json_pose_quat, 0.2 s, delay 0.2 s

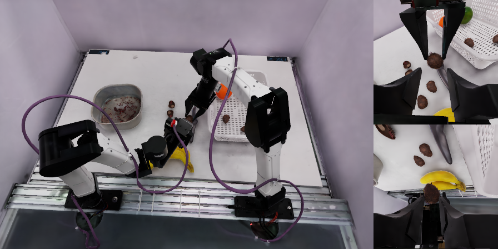R 293 -37 139, -10 27 -96, -49 -85 -19, 28. L 260 -15 127, 88 -48 -4, -48 -85 -23, 50. Camera -164 -49 821, 52 3 -85, 5 -100 -1
{"right": {"position": [0.293, -0.037, 0.139], "rotation": [0.118, -0.959, 0.244, 0.082], "gripper": 0.028}, "left": {"position": [0.260, -0.015, 0.127], "rotation": [0.094, 0.672, -0.257, 0.688], "gripper": 0.050}}

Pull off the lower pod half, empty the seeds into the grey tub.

{"right": {"gripper": 0.025}, "left": {"position": [0.270, -0.022, 0.125], "rotation": [0.099, 0.669, -0.254, 0.691], "gripper": 0.040}}
